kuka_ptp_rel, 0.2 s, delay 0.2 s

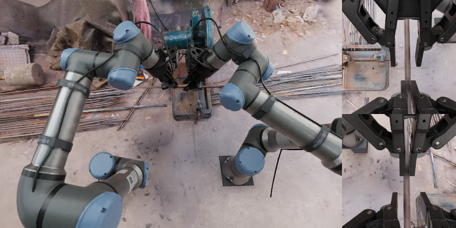R joints -37 -63 -110 -72 108 -34, 281 -47 530, 0 50 -87, 100 -1 0, 31. L joints -102 -67 -103 -93 61 75, 279 3 539, 0 -50 -87, -100 0 0, 7. Camera -196 35 1200, 46 -2 -89, -3 -100 1

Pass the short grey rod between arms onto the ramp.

R: PTP_REL {A1 0.21, A2 0.17, A3 -0.10, A4 -0.02, A5 -0.08, A6 0.18}
R: GRIP(12.5)
L: GRIP(0.0)
